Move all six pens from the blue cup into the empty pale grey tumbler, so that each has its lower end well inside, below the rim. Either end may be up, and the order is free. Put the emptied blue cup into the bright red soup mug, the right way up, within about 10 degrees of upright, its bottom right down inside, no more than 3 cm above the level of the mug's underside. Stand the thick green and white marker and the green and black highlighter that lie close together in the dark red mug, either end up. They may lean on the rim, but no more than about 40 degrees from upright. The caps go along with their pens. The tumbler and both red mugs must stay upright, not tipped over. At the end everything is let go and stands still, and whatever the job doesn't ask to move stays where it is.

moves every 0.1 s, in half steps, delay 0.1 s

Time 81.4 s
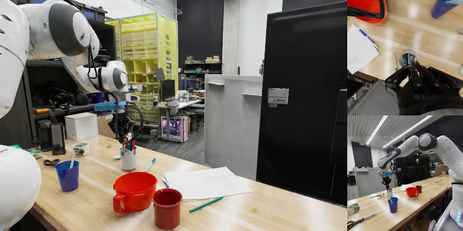C512 R441581478507599488407511535009e425481371

R502500507
R503496505
R503496505
hold
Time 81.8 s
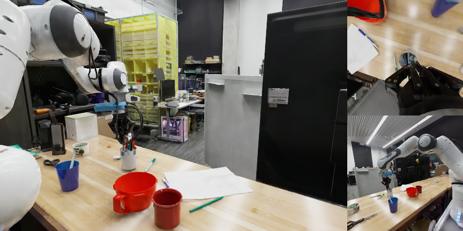C512 R441581479507599488407511535009e425482371

hold
hold
R499500496
R499500496
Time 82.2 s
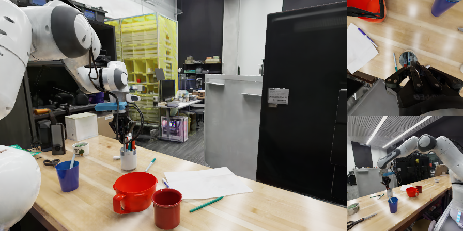C512 R441581479507599488407511535009e425482372

R499500496
R499500496
R499498496
R499498496
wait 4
R500498500500500500514
